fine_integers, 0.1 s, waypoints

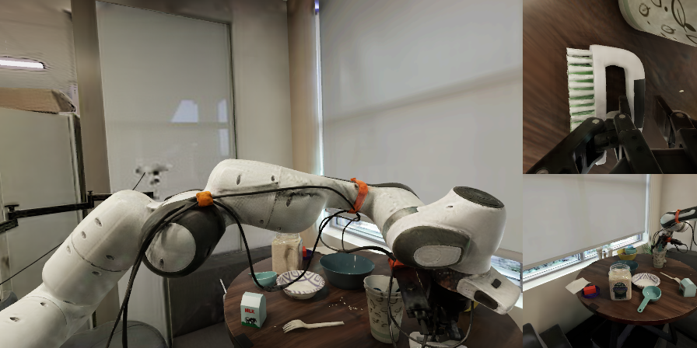R 731 -254 28, 20 31 -93, 60 71 36, 28. Camera 167 -568 416, 45 89 -5, 89 -45 -4
73137,-25365,2788,10244,28254,5535,2832

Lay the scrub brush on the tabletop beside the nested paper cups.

73669,-25475,3309,10181,28157,5572,2812
